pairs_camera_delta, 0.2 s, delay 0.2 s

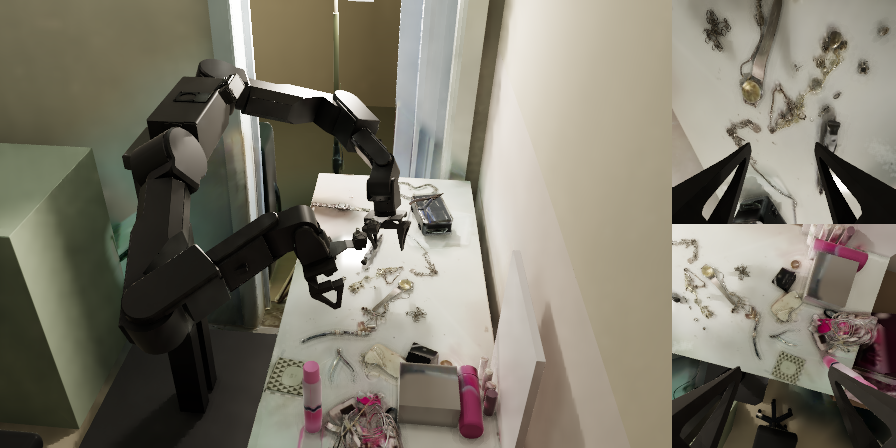R -8 130 1271, 33 75 58, 16 56 -81, 99. L 141 58 1663, 12 93 35, -91 -3 42, 72. Camera 1062, 0 -83 -56

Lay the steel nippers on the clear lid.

R: position x=+0 y=+0 z=+0 rotation rx=+0.0 ry=+0.1 rz=+0.0 grip=-1 | L: position x=-28 y=+33 z=-43 rotation rx=-5.0 ry=-2.9 rz=-0.1 grip=+1
